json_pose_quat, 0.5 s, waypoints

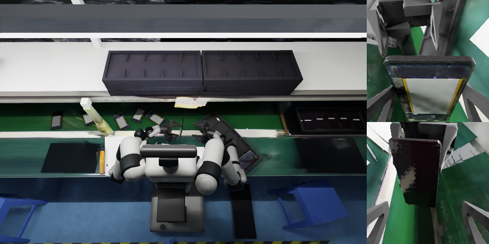R 333 -122 184, 31 94 -13, 57 -7 82, 89. L 329 -24 177, 9 -94 -34, -54 25 -81, 77. Camera -199 -39 1317, 46 -1 -89, -1 -100 1
{"right": {"position": [0.333, -0.122, 0.184], "rotation": [0.094, -0.332, -0.676, -0.651], "gripper": 0.089}, "left": {"position": [0.329, -0.024, 0.177], "rotation": [0.127, 0.253, -0.779, 0.560], "gripper": 0.077}}

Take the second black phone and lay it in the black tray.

{"right": {"position": [0.337, -0.118, 0.186], "rotation": [0.092, -0.332, -0.678, -0.649], "gripper": 0.088}, "left": {"position": [0.325, -0.039, 0.196], "rotation": [0.151, 0.252, -0.730, 0.617], "gripper": 0.064}}
